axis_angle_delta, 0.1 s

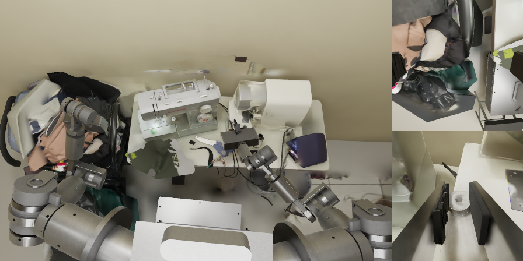R 544 -128 142, 84 22 -50, 25 -97 0, 18. L 414 518 206, 1 -2 -100, -5 -100 2, 96. Camera 3 23 1458, 34 2 -94, 8 -100 1

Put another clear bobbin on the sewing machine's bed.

right position: -0.3 -0.1 1.3; gripper: 1.4
